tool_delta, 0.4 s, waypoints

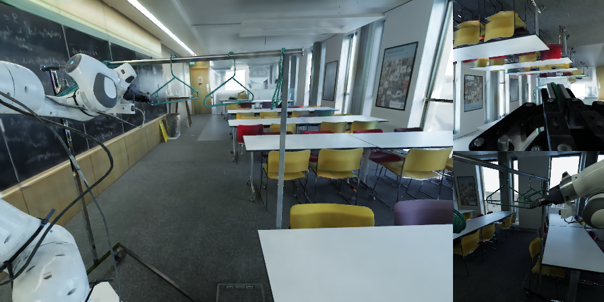R -340 64 999, 35 42 84, -92 0 39, 9. Camera 731, -1 29 96, 100 3 0

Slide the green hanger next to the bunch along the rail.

R516504504493499497492
